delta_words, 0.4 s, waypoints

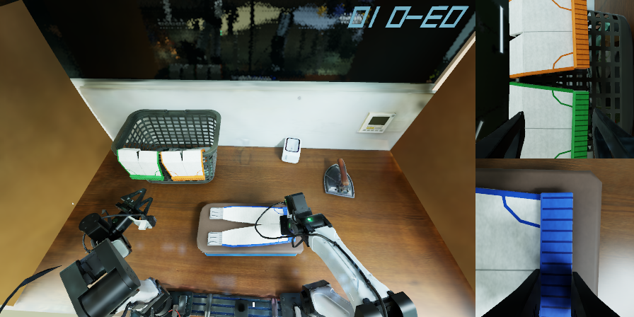R 189 766 312, 0 92 40, 100 0 0, 27. L -354 661 382, 47 3 88, 1 100 -4, 58. Camera 862, -1 76 65, 100 2 0

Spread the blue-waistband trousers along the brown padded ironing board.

R right 3 near 1 tipaway 0 close 27 L right 0 tipaway 0 close 1
